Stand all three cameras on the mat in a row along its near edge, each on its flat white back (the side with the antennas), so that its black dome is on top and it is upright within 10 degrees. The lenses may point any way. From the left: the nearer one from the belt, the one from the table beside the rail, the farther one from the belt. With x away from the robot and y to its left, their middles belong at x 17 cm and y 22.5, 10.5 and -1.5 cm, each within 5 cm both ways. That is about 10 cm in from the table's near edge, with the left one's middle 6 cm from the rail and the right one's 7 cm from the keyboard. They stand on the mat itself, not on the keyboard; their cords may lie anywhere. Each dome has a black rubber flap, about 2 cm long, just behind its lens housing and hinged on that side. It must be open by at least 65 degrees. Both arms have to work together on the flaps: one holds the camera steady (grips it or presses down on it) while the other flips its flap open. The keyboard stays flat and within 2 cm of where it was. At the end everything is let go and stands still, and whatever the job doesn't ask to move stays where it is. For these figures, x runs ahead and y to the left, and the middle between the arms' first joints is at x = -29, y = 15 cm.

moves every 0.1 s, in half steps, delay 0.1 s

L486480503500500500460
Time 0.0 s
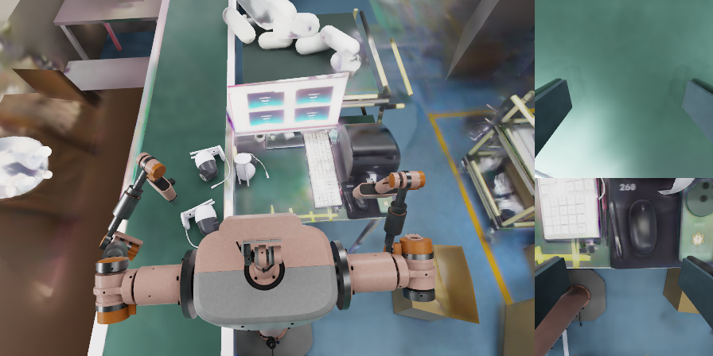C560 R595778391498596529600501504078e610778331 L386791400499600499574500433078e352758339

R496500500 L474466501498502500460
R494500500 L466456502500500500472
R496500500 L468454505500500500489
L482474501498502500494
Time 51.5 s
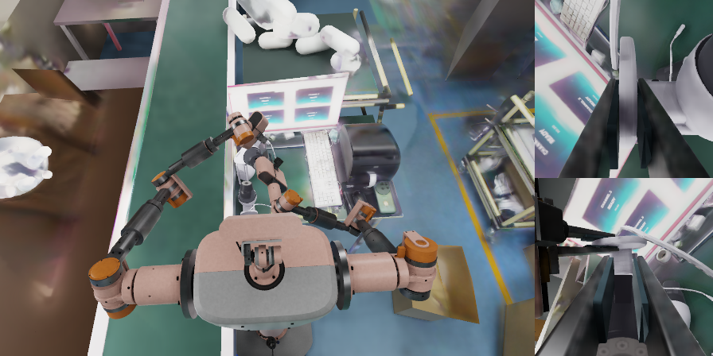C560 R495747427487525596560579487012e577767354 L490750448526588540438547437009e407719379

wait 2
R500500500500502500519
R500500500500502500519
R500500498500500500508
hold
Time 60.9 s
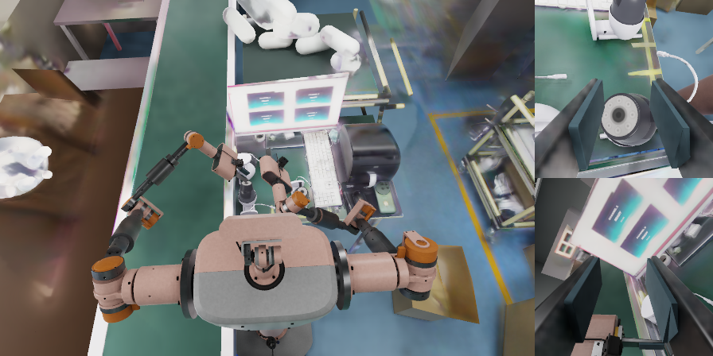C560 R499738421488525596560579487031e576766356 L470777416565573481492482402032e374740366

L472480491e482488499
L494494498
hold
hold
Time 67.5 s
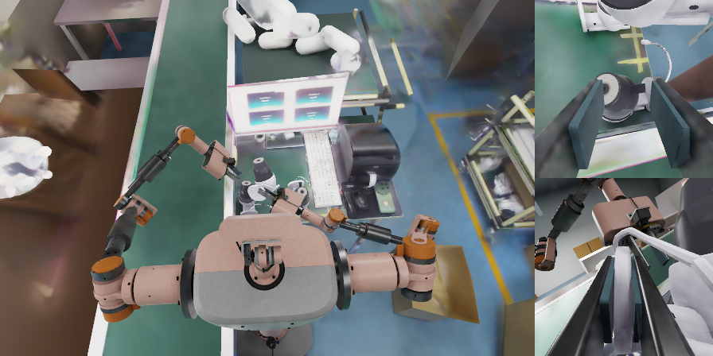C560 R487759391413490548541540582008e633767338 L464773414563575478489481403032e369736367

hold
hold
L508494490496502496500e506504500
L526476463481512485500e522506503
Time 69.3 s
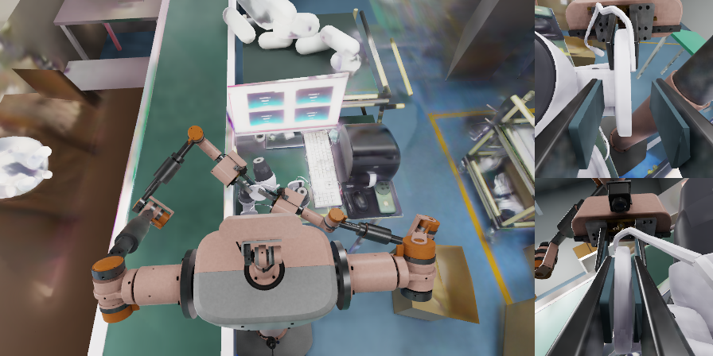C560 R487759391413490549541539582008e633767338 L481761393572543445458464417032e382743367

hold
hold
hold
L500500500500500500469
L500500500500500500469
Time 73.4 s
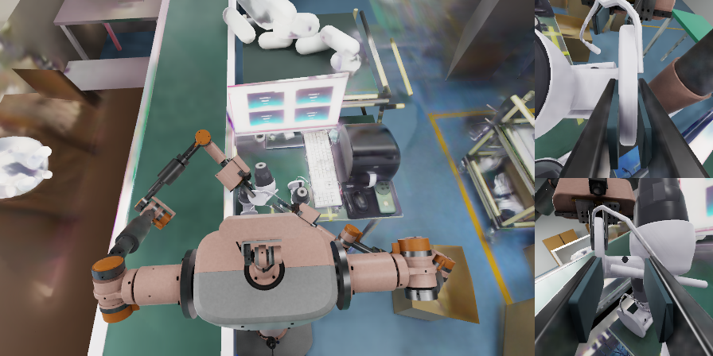C560 R503769382421501562558533574028e639774306 L482769386559559444461460417009e386742368

L494574448553522574493e561456531
L491550472553516558493e553460524
L493526488538510536493e535472516
L496508496515506515493e516488507
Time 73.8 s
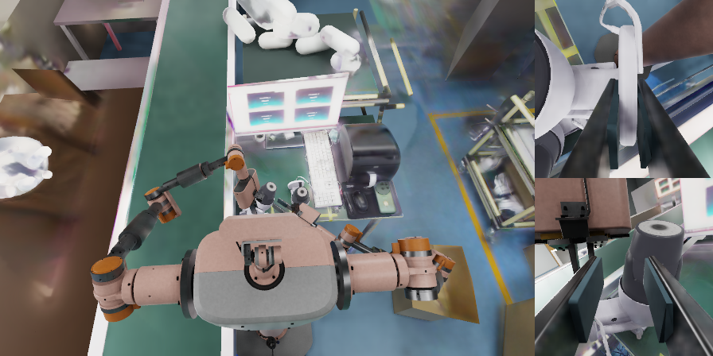C560 R503769382421501562558533574028e639774306 L482782377519590462467469411009e395735373

hold
hold
hold
hold
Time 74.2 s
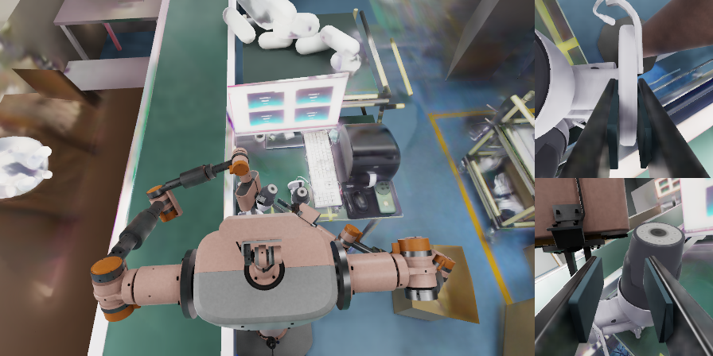C560 R503769382421501562558533574028e639774306 L482783376513594467466473410009e398734374

hold
hold
hold
R500502500e496504492
R500508504498504500500e491508484
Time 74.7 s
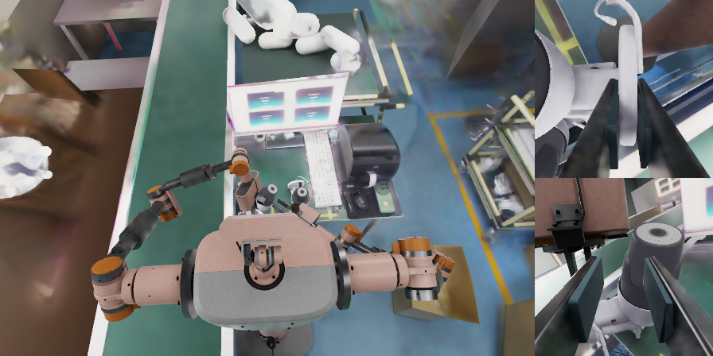C560 R503769382421501562558533574028e639774306 L481783376512594467466473410009e398734374

R502514508494506498500e483512477
R500518508494506496500e475516471
R502524510490508496500e470518463
R502528510490510494500e466518456
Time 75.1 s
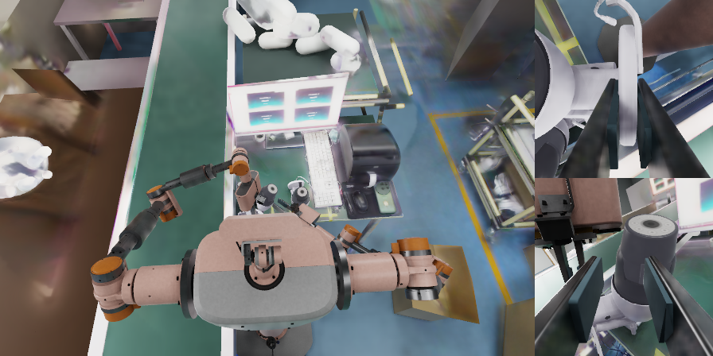C560 R503772383423504564561533572028e636776302 L481783376512594467466473410009e398734374

R502528508488508495500e462518454
R502530506488506495500e464516454
R502528504486506497500e466512456
R502524502490504500500e470510461
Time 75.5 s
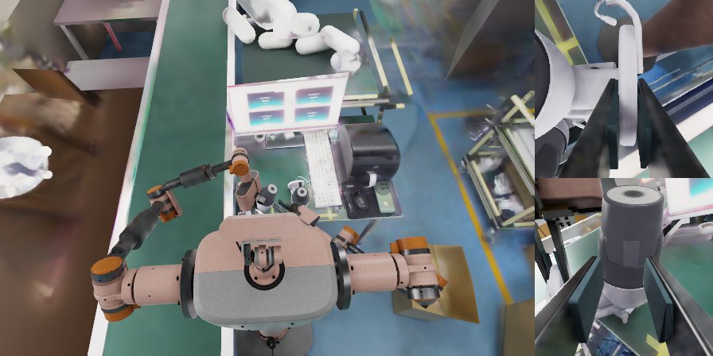C560 R503778385427512567567534566028e629779293 L481783376512594467466473410009e398734374

R502518500492502500500e477506467
R502512500494502500500e485504479
Re494502492
hold
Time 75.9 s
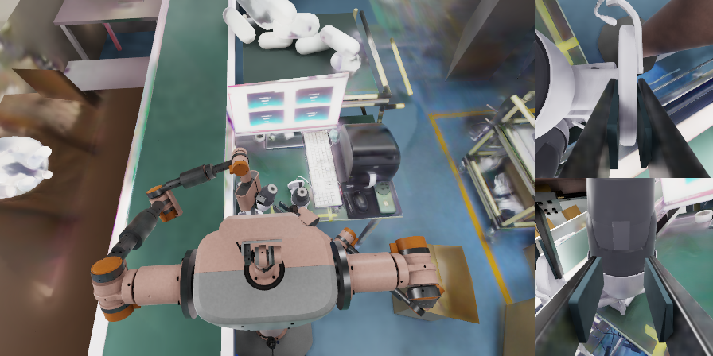C560 R504782385429517568569537562028e624781287 L481783376512594467466473410009e398734374

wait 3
R500500502500500500494
R498498504498500500495
R498498504
R498496504
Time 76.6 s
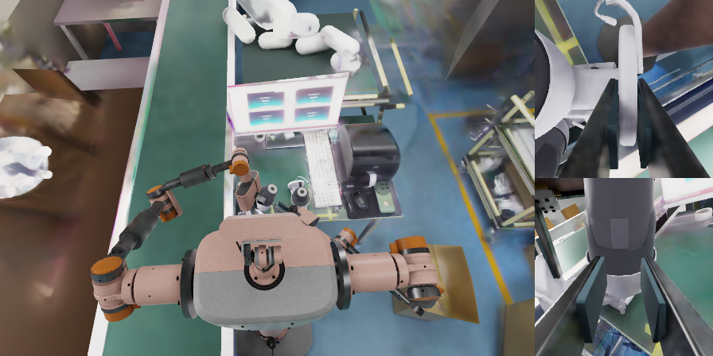C560 R504782385429518568569538562023e624781287 L481783376512594467466473410009e398734374

R498496504
R496496504498502500500
R496498504e486504495
R496496502
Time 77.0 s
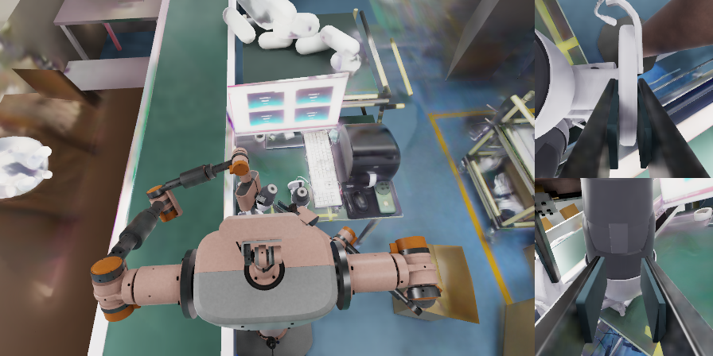C560 R503782386429518568569538561023e623781288 L481783376512594467466473410009e398734374

R498496502
R498498504
R498498504498500498500
R496496504
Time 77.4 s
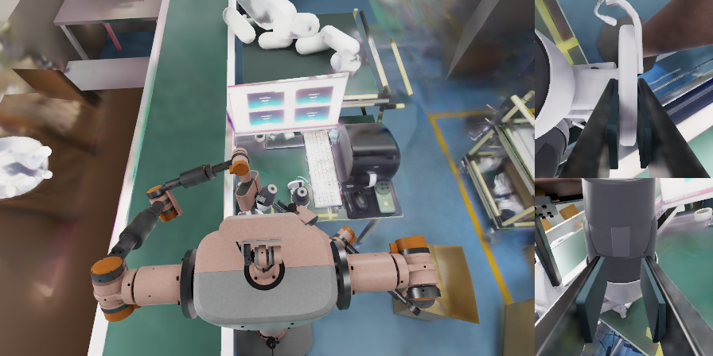C560 R503781386430519568570538561023e621782288 L481783376512594467466473410009e398734374

R496496504
R496496504
R498498502498500500500e488504491
R498498502e488504491
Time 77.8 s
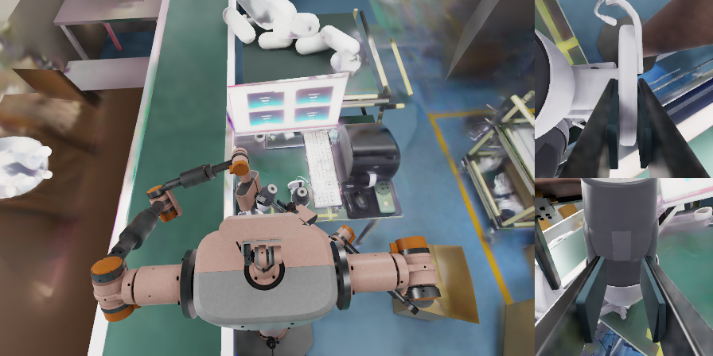C560 R502780387430520568570538561023e620782288 L481783376512594467466473410009e398734374

R498498504
R498498504
R498498504
R498498504
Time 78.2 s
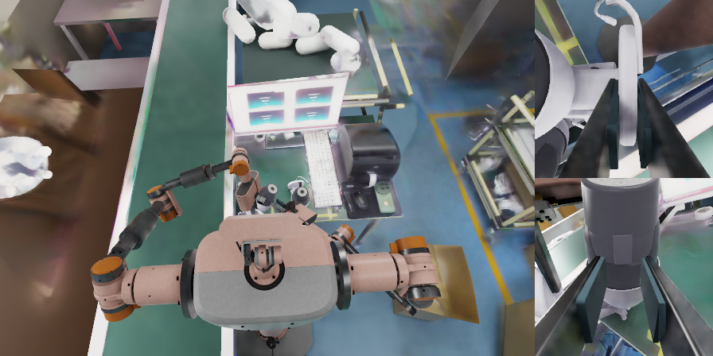C560 R501780388430520568570539560023e619783288 L481783376512594467466473410009e398734374

R498498504
R496498506
R496498506
R498498504
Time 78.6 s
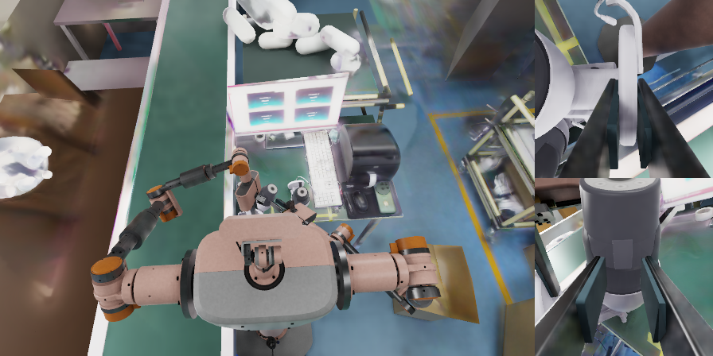C560 R501780388430520568570539560023e618783289 L481783376512594467466473410009e398734374

R498498504
R496500504
R496500504
R498498504
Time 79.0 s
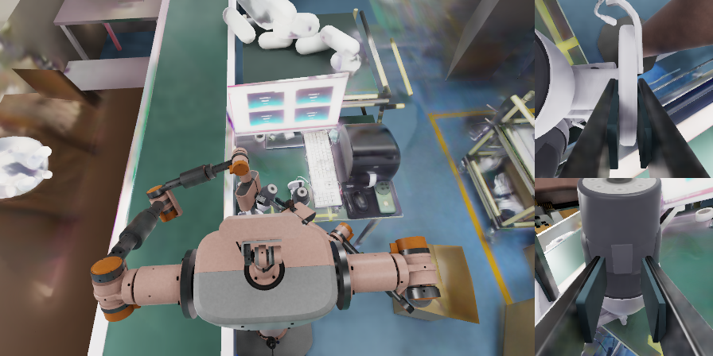C560 R500780389430520568570539560023e617783290 L481783376512594467466473410009e398734374

R498498504
R498498504e490502496
Re490502494
hold
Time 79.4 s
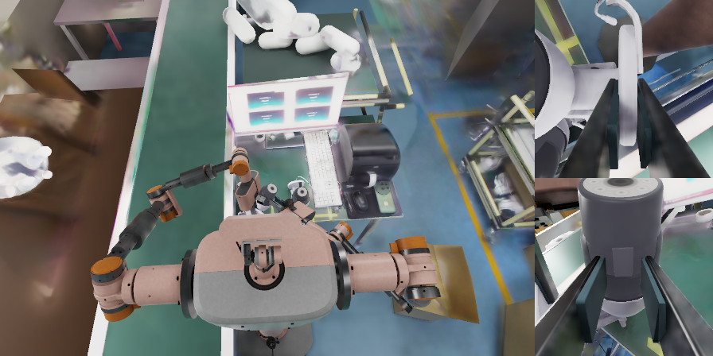C560 R500779390430520568570538560023e616784290 L481783377512594468467473410009e398734374

hold
hold
R500500500500500500485
R500500500500500500485
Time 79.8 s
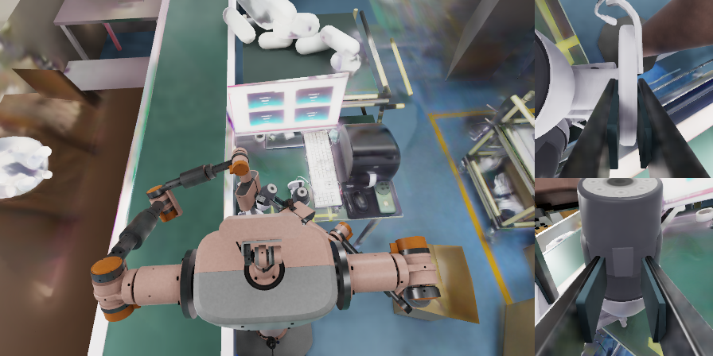C560 R500779390430520568570539560019e616784289 L481783377512594468467473409009e398734374

R500500502500502500493
hold
hold
hold
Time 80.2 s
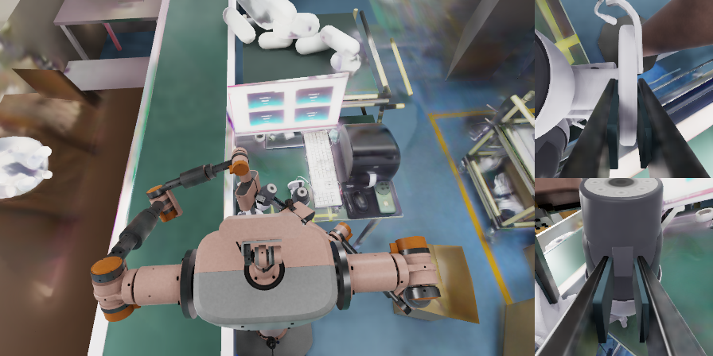C560 R500779390430520568570539560013e615784289 L481783377512594468467473409009e398734374

R500500500500500500504
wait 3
R502502498490494492500
R504500496479488481500
R504494496475484479500
R504494496475486479500
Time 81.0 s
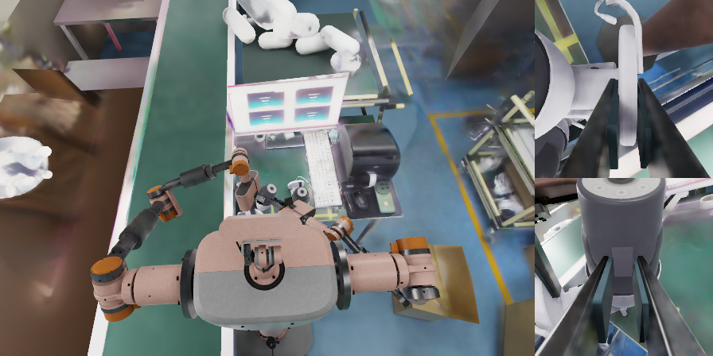C560 R500779389429530564570539560013e615784294 L481783377512594468467473409009e398734374

R506494498477486479500
R504494498475486479500
R504494498475486479500
R504494500475486479500
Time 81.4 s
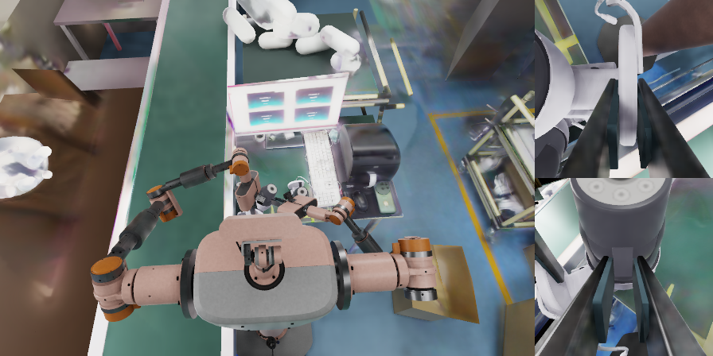C560 R501779388430554547570538561013e612783316 L481783376512594467467473410009e398734374

R504494500475486479500
R504494500475486479500e452476590
R504492498475486479500e448472586
R504492500473486479500
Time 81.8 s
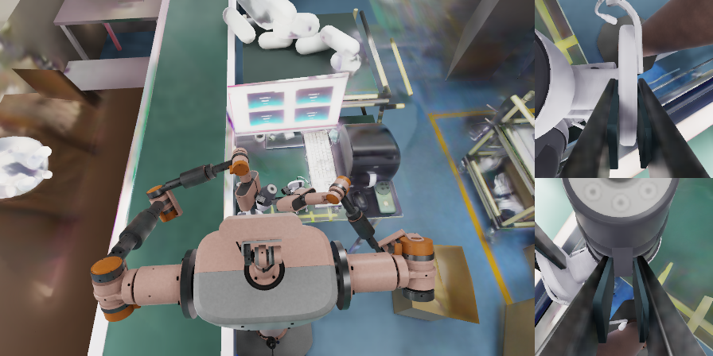C560 R502778388435571528569539561013e604778335 L481783376512594467467473410009e398734374

R502494500473486477500
R502494500475488477500
R502494500475488477500
R502494500475486479500
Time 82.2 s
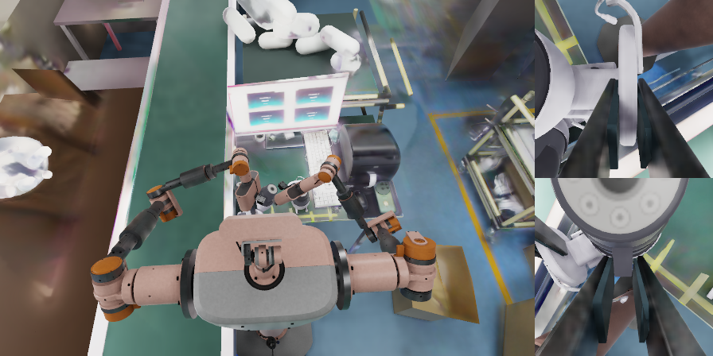C560 R503777387445583510569539560013e595771349 L481783376512594467466473410009e398734374

R502494500475484479500
R502494500475484477500
R502494500475486477500
R502494500475486477500
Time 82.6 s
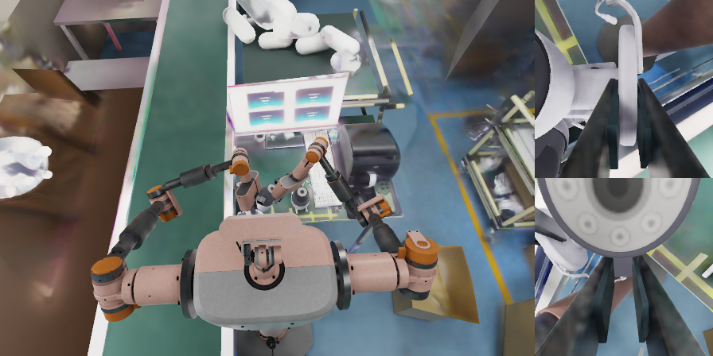C560 R503776387460591486569539561013e585761362 L481783376512594467466473410009e398734374

R502494500473486477500
R502494500473486477500
R502496500485490487500
R500498500496496496500
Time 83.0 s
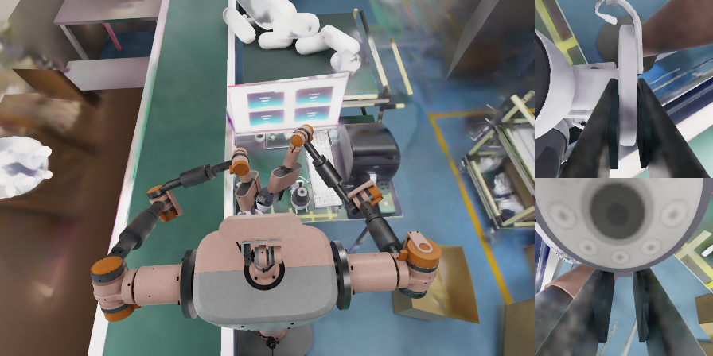C560 R504775387476591467569540560012e576751370 L481783376512594467466473410009e398734374

hold
hold
hold
R502502498500500500519
R502502500500500500519
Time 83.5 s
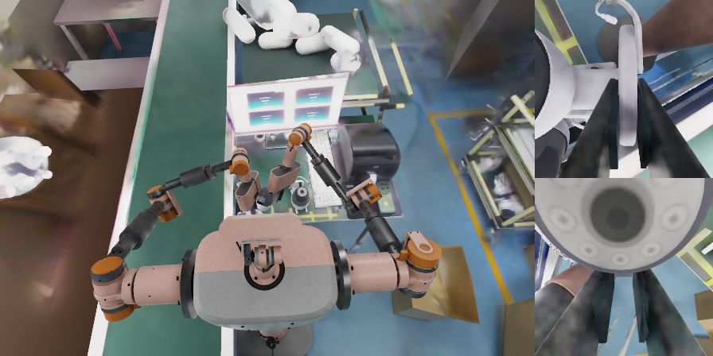C560 R504775387478591466569539560018e576750370 L481783376512594467466473410009e398734374

R500500500500500500508
hold
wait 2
R507458484
R513418469
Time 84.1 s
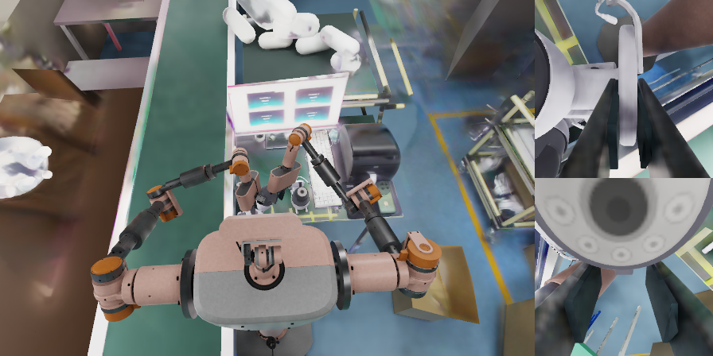C560 R505774386478591466570539560031e575750371 L481783376512594467467473410009e398734374

R516398465
R516396465
R509438480
R500480494
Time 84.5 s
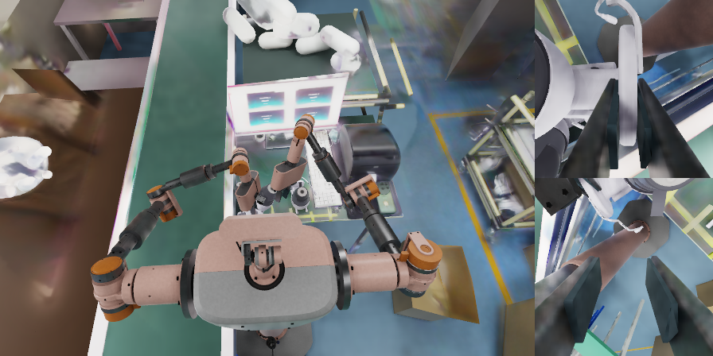C560 R508756380478591466570539560031e572746373 L481783376512594467467473410009e398734374

hold
hold
L510508504502498494493e498512494
L531524513505496484493e499540480
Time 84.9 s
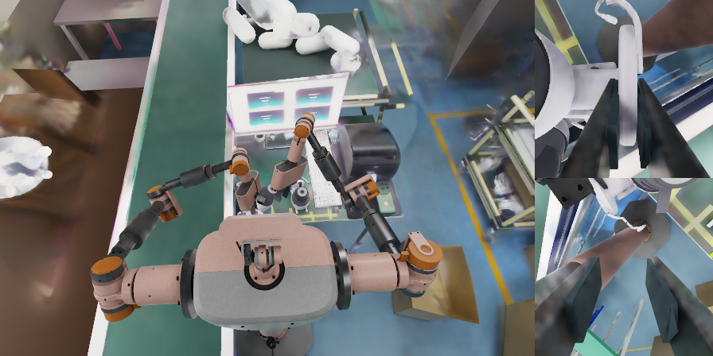C560 R508755379478591466569539561031e572745373 L482783377513594468467474409009e398735373

L555544525507490472493e504574458
L569562533510484464493e505600436
L566570543512480462493e506610420
L552574548514476467493e508608410
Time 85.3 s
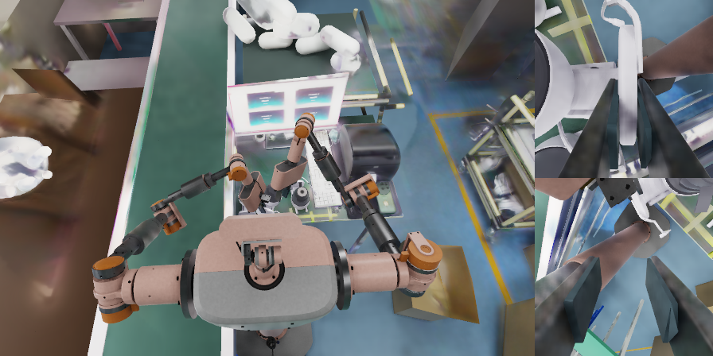C560 R508755379478591466569539561031e572745373 L491790382530592475468485406009e398746367

L532572545515476473493e506596408
L514560535513480481493e504574420
L505540520507486488493e502544448
L502516506502494494493e501518478
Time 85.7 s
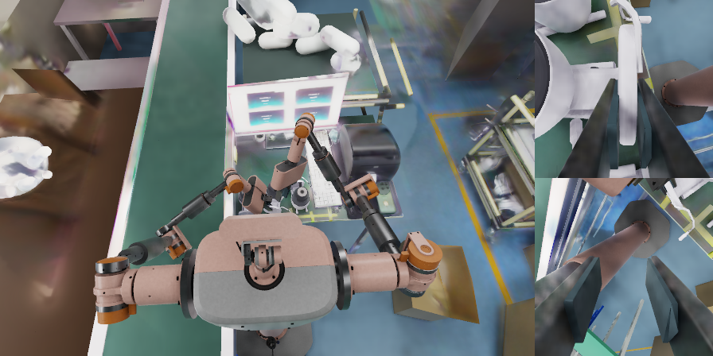C560 R508755379478591466569539561031e572745373 L498806392551586491483500402009e399766349

hold
hold
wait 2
L502502500
L502504500
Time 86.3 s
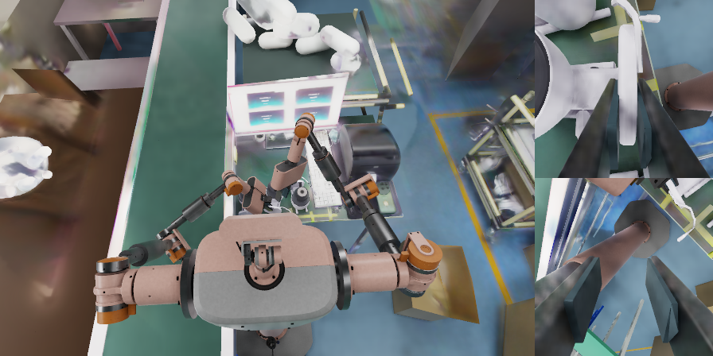C560 R508755379478591466569539561031e572745373 L498807392552585493484501401009e399768346

L500506500
L500506498
L500506500e492492510
L500506500e491492512
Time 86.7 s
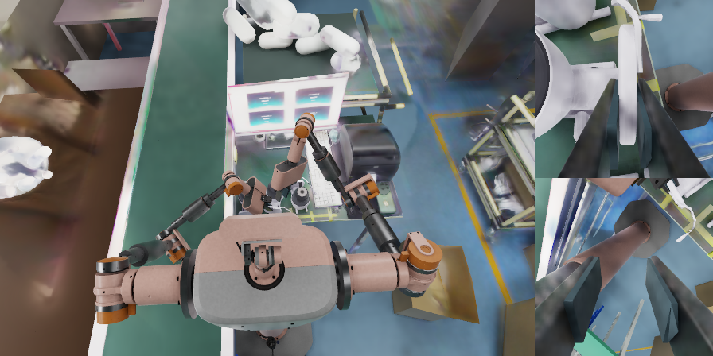C560 R508755379478591466569539561031e572745373 L498808392553585493484501401009e399768346

L500506500
L500506500
L500504500
L500506500
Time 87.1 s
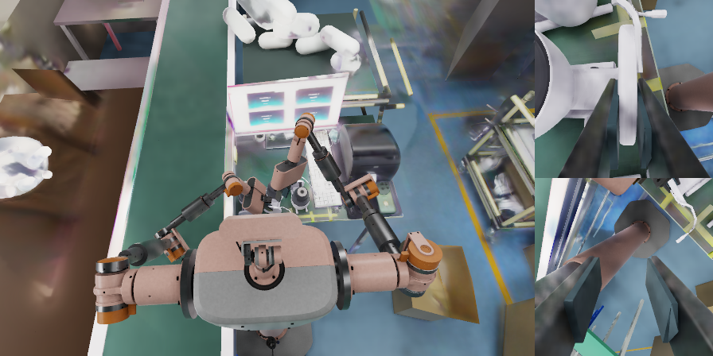C560 R508755379478591466569539561031e572745373 L498809393553585493485501401009e398767347

L500506498
L500506498
L500506498
L500506500
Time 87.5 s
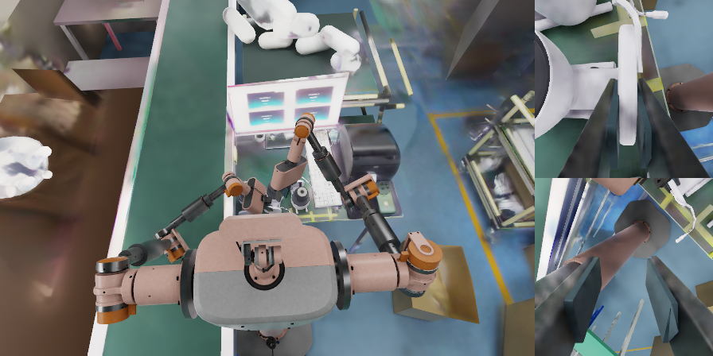C560 R508755379478591466569539561031e572745373 L498810393553585493485502401009e398768347

L500506500
L500506500
L500506500
L500506498
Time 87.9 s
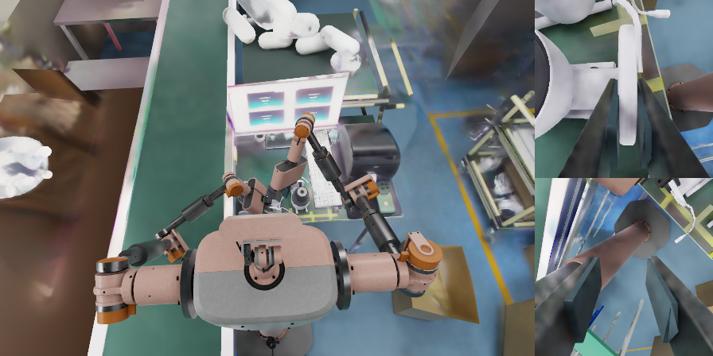C560 R508755379478591466569539561031e572745373 L498810393553585493484502401009e398768346

L500506498
L498508500
L500506500
L500506500
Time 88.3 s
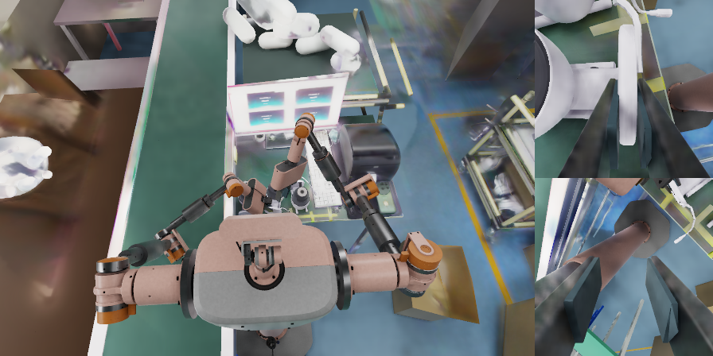C560 R508755379478591466569539561031e572745373 L498811393553585493484502401009e398768346

L498506500
L500506500
L500508498
L498508498
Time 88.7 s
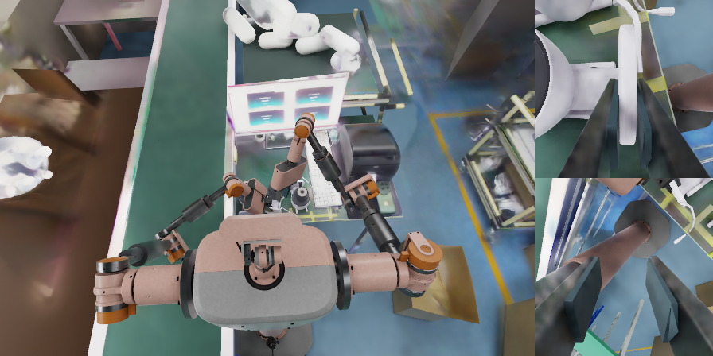C560 R508755379478591466569539560031e572745373 L498812393553585493484502401009e398768346

L498506500
L500506500500502502493
L500506500
L500504500
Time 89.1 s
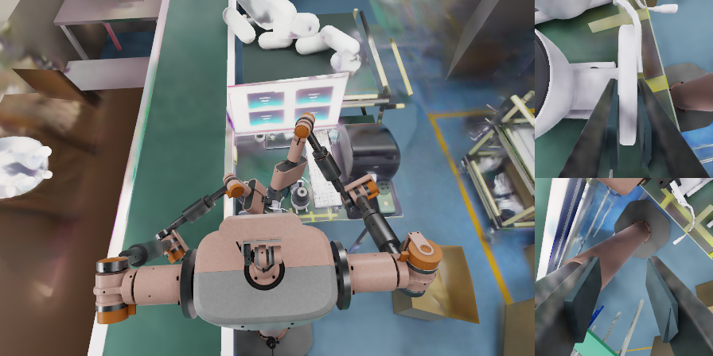C560 R508755379478591466569539560031e572745373 L498813393553585493484502401009e398768346

L498504498
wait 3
L500502500500500500524
L500500500500500500524
L500500500498498500512
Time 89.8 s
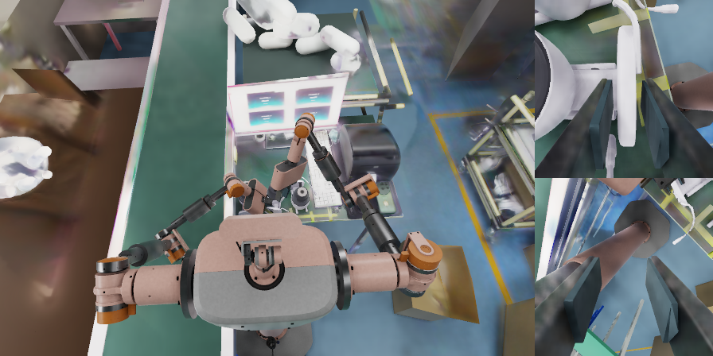C560 R508755379478591466569539560031e572745373 L499813393553585493483503401026e398768346

hold
hold
hold
L476462503
L452424506
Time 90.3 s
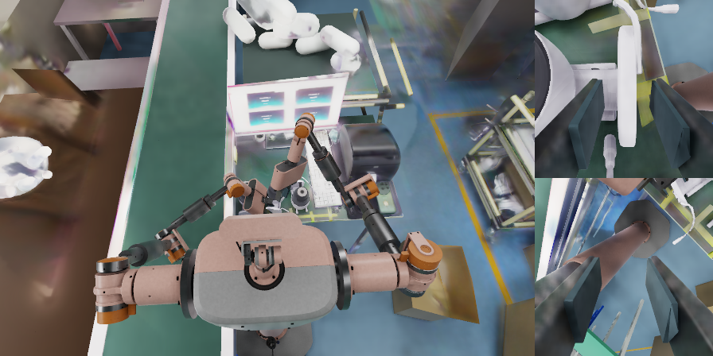C560 R508755379478591466569539560031e572745373 L498812392553585492483502401032e398767347

L475398521
L509392532
L526386537
L526386535e523430567
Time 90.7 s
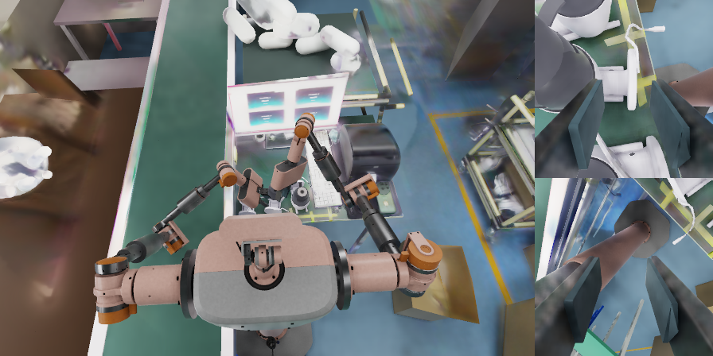C560 R508755379478591466569539560031e572745373 L495793396552585492484501401032e397761354

L515430523e508452544
L504476510
hold
hold
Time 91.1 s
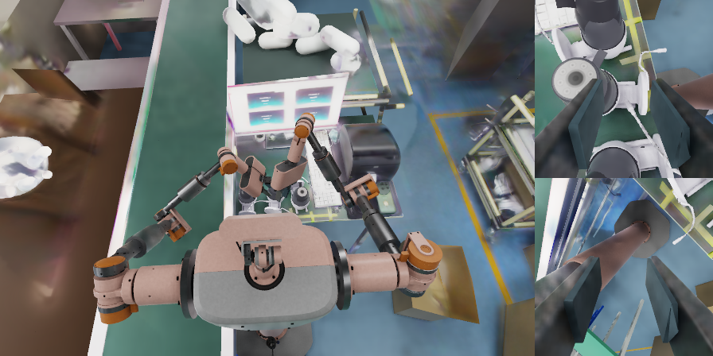C560 R508755379478591466569539560031e572745373 L498781401553584493484502401032e399753361

hold
hold
hold
hold
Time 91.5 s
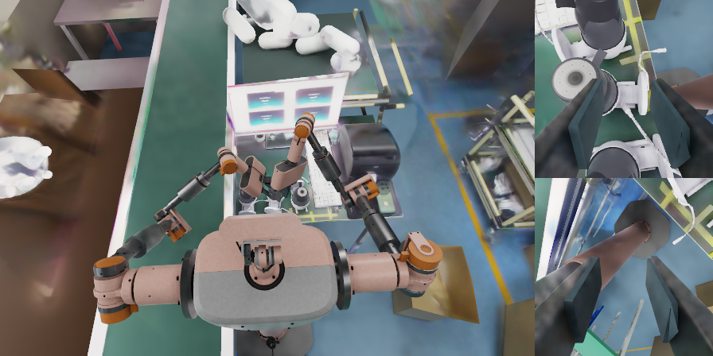C560 R508755379478591466569539560031e572745373 L498781400553585493484502401032e399753361

hold
hold
hold
hold
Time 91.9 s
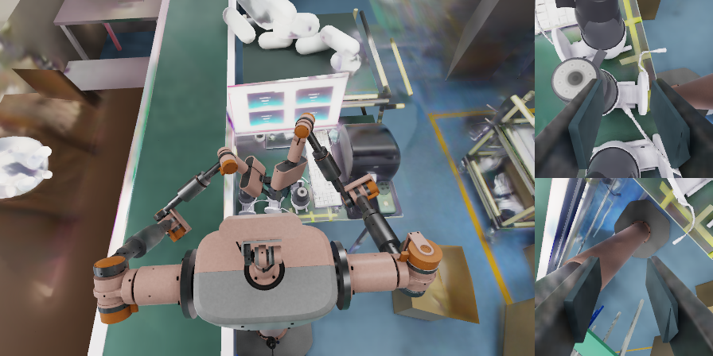C560 R508755379478591466569539560031e572745373 L498781400553585493484502401032e399753361

hold
hold
hold
hold
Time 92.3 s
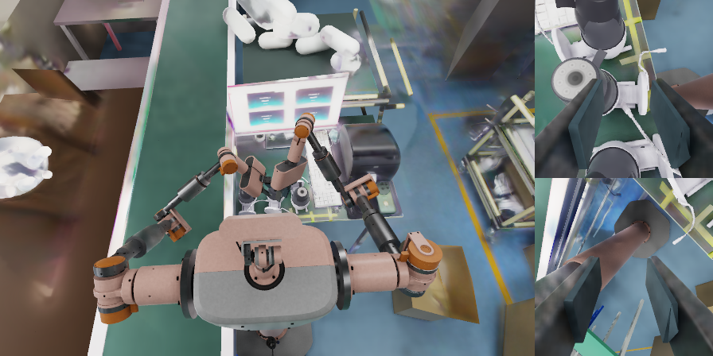C560 R508755379478591466569539560031e572745373 L498781400553584493484502401032e399753361

done
